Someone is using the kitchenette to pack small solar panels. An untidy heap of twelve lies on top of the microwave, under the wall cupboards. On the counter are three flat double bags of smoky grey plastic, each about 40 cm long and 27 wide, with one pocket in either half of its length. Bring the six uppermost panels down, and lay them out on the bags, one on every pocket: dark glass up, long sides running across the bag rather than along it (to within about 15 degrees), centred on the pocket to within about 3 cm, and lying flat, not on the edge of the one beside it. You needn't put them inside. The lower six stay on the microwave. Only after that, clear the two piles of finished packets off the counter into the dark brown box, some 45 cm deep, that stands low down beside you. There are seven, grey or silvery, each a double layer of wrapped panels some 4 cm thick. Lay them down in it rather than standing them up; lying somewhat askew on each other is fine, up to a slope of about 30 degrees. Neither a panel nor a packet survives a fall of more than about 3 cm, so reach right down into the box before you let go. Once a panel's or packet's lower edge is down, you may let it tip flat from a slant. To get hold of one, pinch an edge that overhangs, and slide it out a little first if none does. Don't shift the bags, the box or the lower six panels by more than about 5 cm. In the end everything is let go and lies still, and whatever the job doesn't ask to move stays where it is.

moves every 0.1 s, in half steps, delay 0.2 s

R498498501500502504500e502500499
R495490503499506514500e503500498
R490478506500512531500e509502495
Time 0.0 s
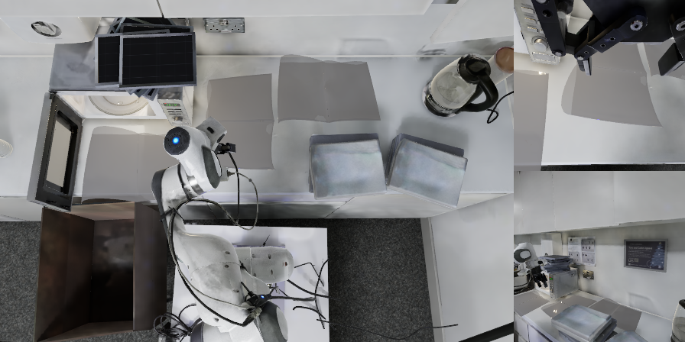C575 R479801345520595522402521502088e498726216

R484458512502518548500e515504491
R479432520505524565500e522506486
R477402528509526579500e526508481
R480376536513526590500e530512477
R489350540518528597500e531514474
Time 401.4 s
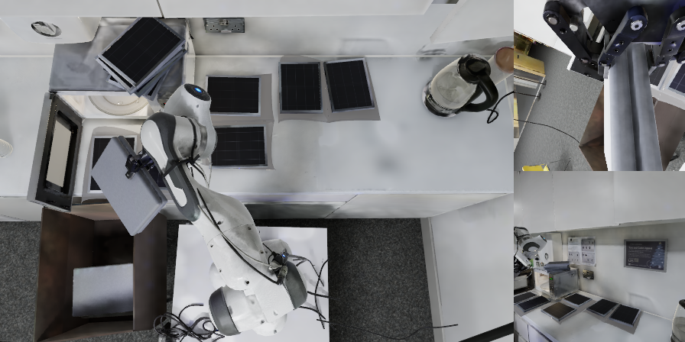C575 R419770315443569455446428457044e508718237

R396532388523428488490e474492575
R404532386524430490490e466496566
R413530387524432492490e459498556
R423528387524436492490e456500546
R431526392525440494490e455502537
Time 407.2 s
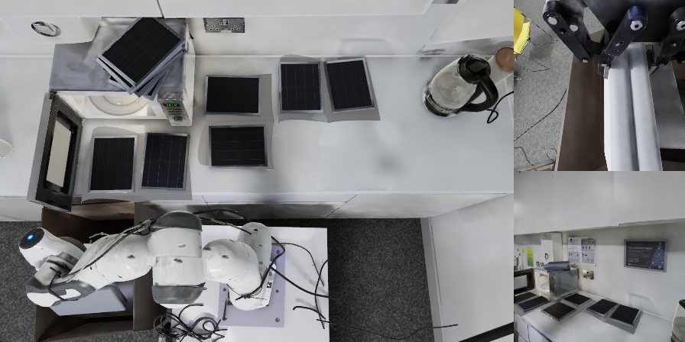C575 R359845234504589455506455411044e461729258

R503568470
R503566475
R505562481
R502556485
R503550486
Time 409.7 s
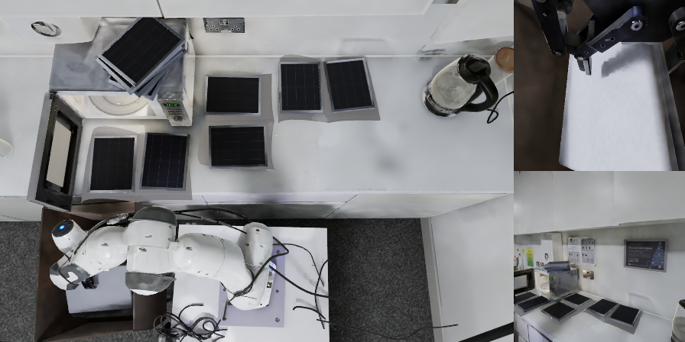C575 R358886245502589455506455411088e442746264

R504512472
R504506495
R504498507
R505488516
R505464516
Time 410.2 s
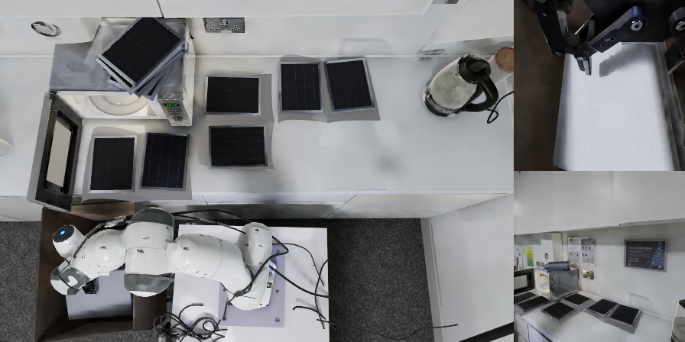C575 R358888241503589454507454412088e441747263

R509440511
R516410495497498495500
R521392480497498495500
R529386475500500493500
R537390472502500492500
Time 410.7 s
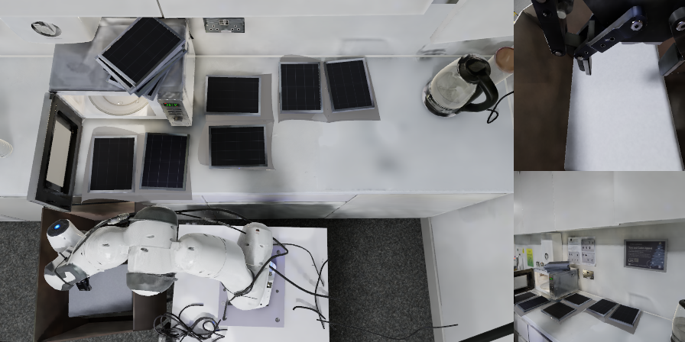C575 R355877243501588452508453412088e444744264

R543394474503500489500
R545398477503500489500
R544402480504502488500
R542402481505502490500
R542404481505502490500
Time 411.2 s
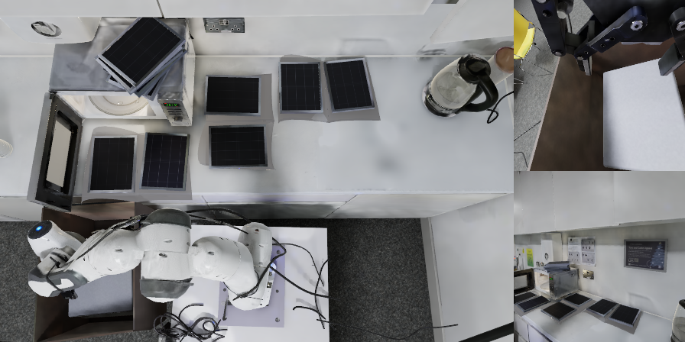C575 R354852237500587451509451413088e455733260

R540404480505502490500
R536442490505502490500
R532478499505502490500
R526512505505502490500
R526530508505502490500
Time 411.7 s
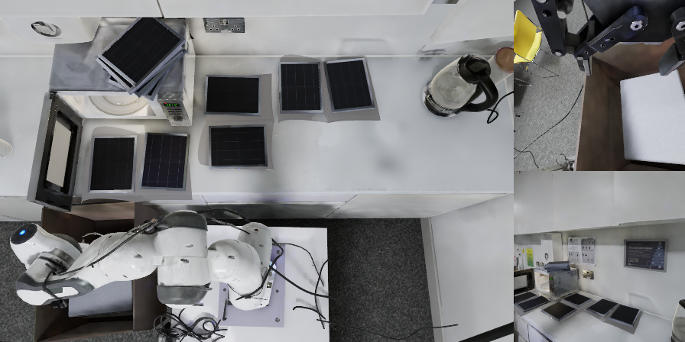C575 R356830233500587451508451413088e465726258

R524534509504500488500
R524532509505500490500
R518526506504502491500
R509518504
R503508501
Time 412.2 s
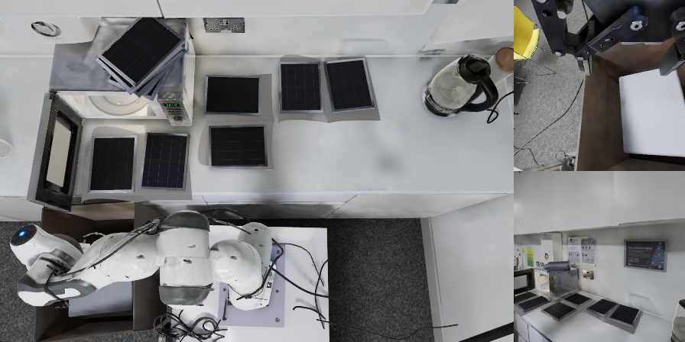C575 R358831233502588452507452412088e467725258

hold
hold
R497496499
R497496499
R496496500
R496496500
R496496500
R497498499
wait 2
